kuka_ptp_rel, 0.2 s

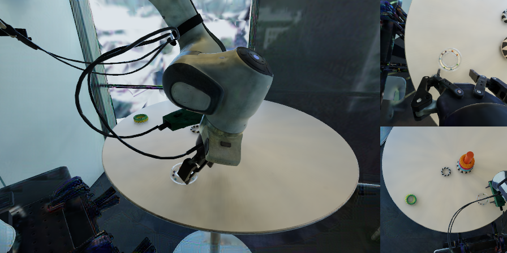R joints -8 23 -12 -130 40 135 32, 471 -110 26, -1 40 -92, 100 8 2, 88. Camera 190 -439 394, 55 70 -46, 78 -63 -2

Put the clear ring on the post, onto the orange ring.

PTP_REL {A1 -0.14, A2 0.03, A3 0.12, A4 0.01, A5 0.24, A6 0.11, A7 -0.12}
